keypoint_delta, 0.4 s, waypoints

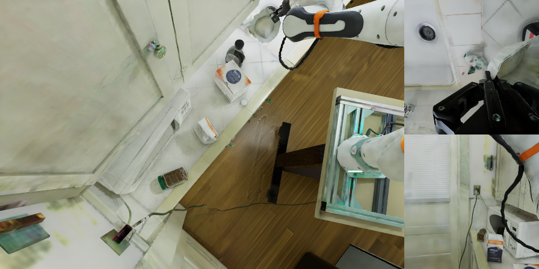R 295 969 631, -26 92 29, -70 3 -71, 1. Camera 1201, 1 99 15, 100 -1 0

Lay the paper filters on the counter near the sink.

R475627552472502466477495474
